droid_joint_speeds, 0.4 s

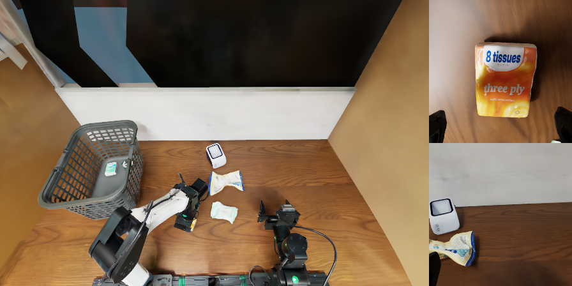R joints -1 0 1 -4 -1 1, 243 -251 193, 100 -1 -6, -1 -100 -1, 98. L joints -35 96 59 -55 -3 -106, 228 103 67, 0 8 -100, 95 -32 -2, 78. Camera -40 -1 871, 67 -2 -74, -2 -100 1

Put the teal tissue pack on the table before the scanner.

[0.00, 0.00, 0.00, 0.00, 0.00, 0.00, 0.00, 0.11, -0.21, 0.31, -0.45, -0.14, 0.22, 0.20]
